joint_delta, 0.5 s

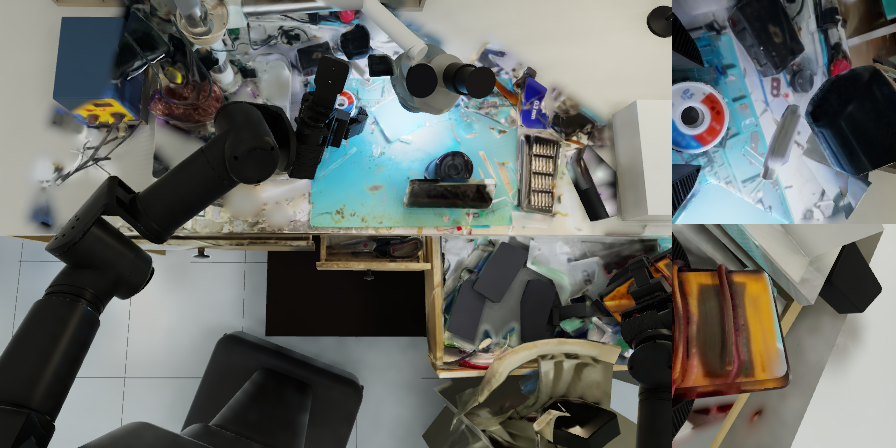R joints -59 -62 75 -55 -107 19 -27, 569 -650 -36, 55 -42 -72, -59 -81 3, 88. L joints -55 15 -46 -71 81 48 54, 665 74 21, 67 -2 -75, -3 -100 0, 76. Camera 314 -31 849, 15 4 -99, 35 -94 2

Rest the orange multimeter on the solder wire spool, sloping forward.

R490484494479495512489460 L500500500500500500500501
